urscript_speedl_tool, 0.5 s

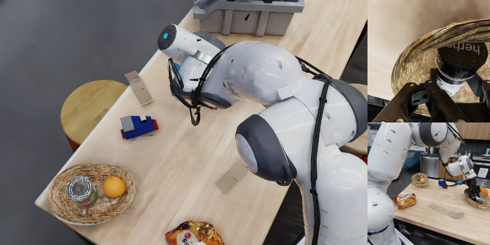R 145 956 718, 56 80 21, -37 1 93, 49. Camera 997, 0 87 50, 100 0 0

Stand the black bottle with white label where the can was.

speedl(in_tool([0.000, 0.000, 0.000, 0.01, 0.00, 0.01]), a=5)
rq_move(236)
